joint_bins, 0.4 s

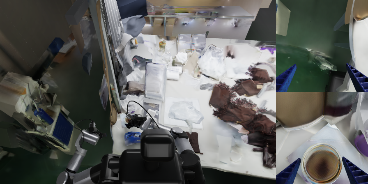R joints -63 -11 64 -59 -51 30 -87, 472 175 31, 40 65 -64, 85 -53 -1, 84. L joints 16 61 18 -129 54 82 56, 291 416 112, 36 7 -93, 21 -98 0, 102. Camera -122 44 1356, 57 2 -82, 0 -100 -3

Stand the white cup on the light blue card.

120 101 116 74 133 162 151 210 128 128 128 128 128 128 128 254
